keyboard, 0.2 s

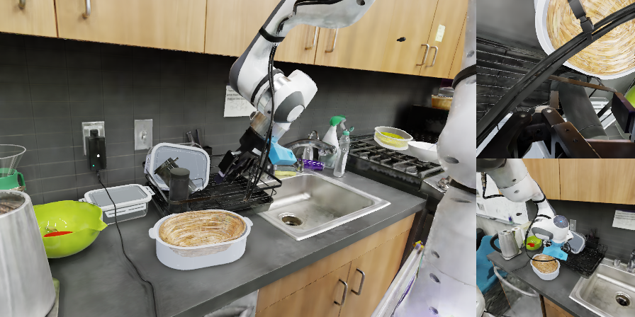R -13 313 781, -53 85 5, -50 -26 -82, 59. Camera 615, 3 30 95, 100 -8 0

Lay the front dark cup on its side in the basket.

> a21 r9 w10 i8 q8 j4 z8
